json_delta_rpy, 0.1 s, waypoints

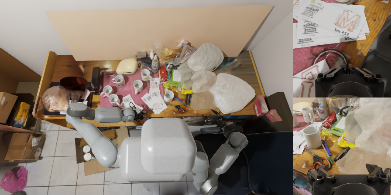R 300 -448 176, 74 32 -59, 41 -91 2, 89. L 340 43 11, 27 -44 -86, -85 -52 0, 7. Camera 14 16 1320, 35 1 -94, -2 -100 -2

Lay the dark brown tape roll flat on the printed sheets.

{"left": {"position": {"x": 0.0, "y": -4.3, "z": 4.0}, "rotation": {"roll": 0.2, "pitch": 0.6, "yaw": 0.3}, "grip": 0.00}}
